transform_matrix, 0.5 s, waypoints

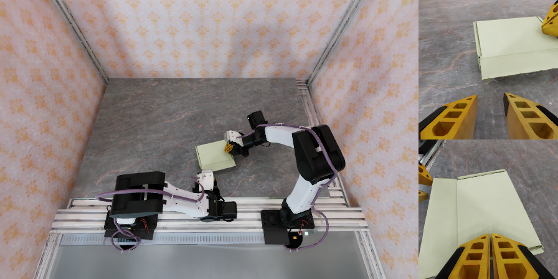R 283 -80 53, -6 79 -61, 100 7 -1, 0. L 150 16 38, 83 5 -56, 7 -100 2, 31. Camera -111 2 851, 49 0 -87, 0 -100 0
right matrix: -0.037 0.997 -0.061 0.283 0.612 0.071 0.788 -0.080 0.790 -0.008 -0.613 0.053; gripper: 0.000
left matrix: 0.556 0.075 0.828 0.150 0.057 -0.997 0.052 0.016 0.829 0.018 -0.559 0.038; gripper: 0.031

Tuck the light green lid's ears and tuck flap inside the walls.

right matrix: -0.036 0.997 -0.061 0.282 0.613 0.070 0.787 -0.080 0.789 -0.009 -0.614 0.053
left matrix: 0.556 0.091 0.826 0.152 0.054 -0.996 0.074 0.018 0.830 0.003 -0.558 0.037; gripper: 0.028
